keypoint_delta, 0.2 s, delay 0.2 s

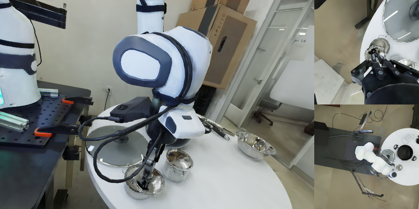R 68 311 310, 1 100 0, 32 -1 95, 17. Camera 411, 11 37 92, 96 -28 0

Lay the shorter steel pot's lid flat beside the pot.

R541507446504499516493499484
